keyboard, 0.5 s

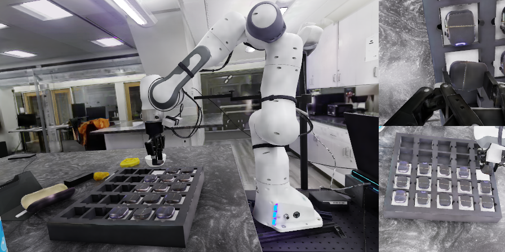R -155 244 854, -1 100 2, -29 1 -96, 45. Camera 349, -1 13 99, 100 8 0

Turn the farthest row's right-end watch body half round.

> e47 x12
